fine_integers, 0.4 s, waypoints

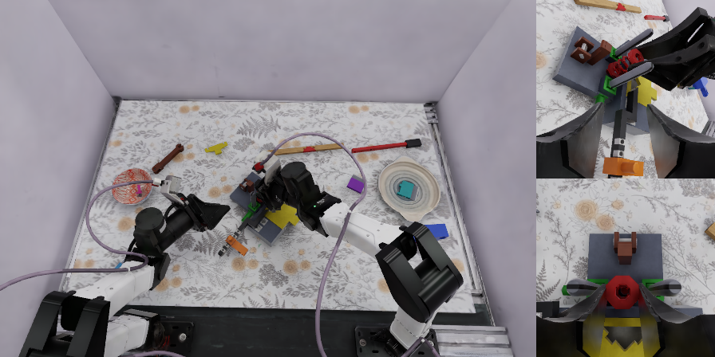R 376 40 97, 51 70 -50, 80 -60 -1, 30. L 310 148 130, 75 -63 -19, -34 -62 71, 44. Camera -5 10 909, 46 2 -89, 2 -100 0
37620,4037,9655,-21386,-10656,-12225,2982,30983,14847,13017,19141,1048,11615,4436

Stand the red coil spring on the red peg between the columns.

37888,4043,9239,-21300,-10671,-12416,0,30961,14831,13019,19129,997,11674,4518
